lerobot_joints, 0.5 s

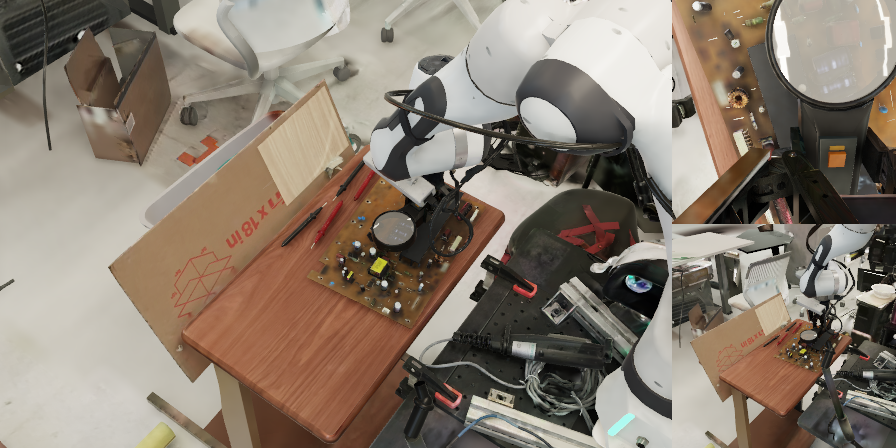R joints 25 29 -30 -132 32 154 61, 508 -74 84, 0 2 -100, 100 -4 0, 44. Camera -7 684 1165, 43 -45 -78, -72 -70 0
{"j1.pos": 25.1, "j2.pos": 28.6, "j3.pos": -30.2, "j4.pos": -131.9, "j5.pos": 32.0, "j6.pos": 153.7, "j7.pos": 61.1, "grip.pos": 50}

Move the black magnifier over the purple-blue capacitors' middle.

{"j1.pos": 18.9, "j2.pos": 33.0, "j3.pos": -29.6, "j4.pos": -125.3, "j5.pos": 31.0, "j6.pos": 151.5, "j7.pos": 53.6, "grip.pos": 4}
